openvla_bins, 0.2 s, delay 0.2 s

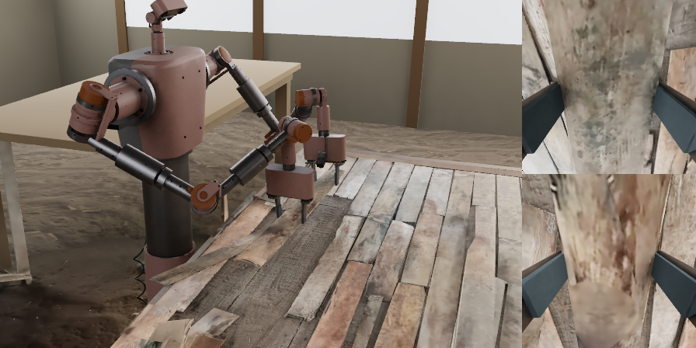R 91 127 1842, 6 91 41, 91 12 -40, 71. L 221 22 2101, 7 96 26, -90 -5 43, 72. Camera 864, 0 -94 -34

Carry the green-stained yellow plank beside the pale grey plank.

133 135 132 128 126 127 97 132 134 133 128 126 127 100
